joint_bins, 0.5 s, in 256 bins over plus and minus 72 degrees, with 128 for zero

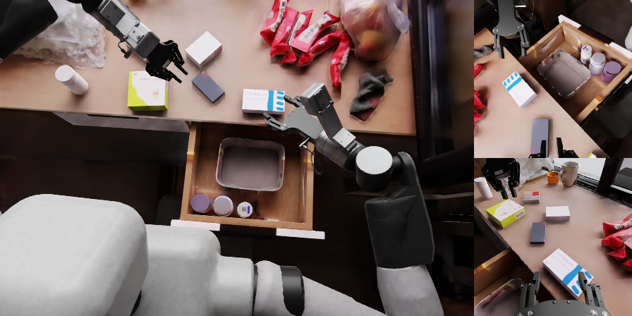R joints -58 66 60 -128 65 32 34, 375 -240 117, 61 63 -48, 72 -70 -1, 59. L joints -116 27 119 -74 -61 -14 -73, 435 -2 142, -22 -57 -79, -75 62 -24, 15. Camera 108 -161 759, 22 2 -98, 7 -100 0

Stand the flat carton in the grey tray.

124 183 98 133 154 90 81 212 125 126 134 128 124 125 130 51
